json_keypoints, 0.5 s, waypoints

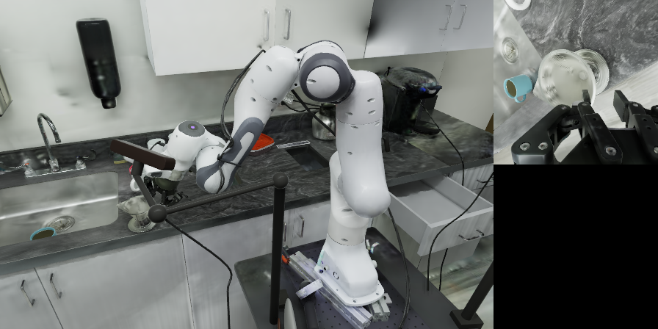R 304 538 112, 33 37 -87, -56 -67 -50, 35. Camera -610 534 763, 82 -28 -50, -33 -95 0
{"arm": {"points": [263.8, 494.0, 215.9, 318.9, 556.7, 125.4, 288.3, 520.0, 98.1]}}

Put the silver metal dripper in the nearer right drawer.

{"arm": {"points": [279.6, 515.9, 177.3, 335.6, 579.8, 87.8, 302.8, 542.7, 59.2]}}
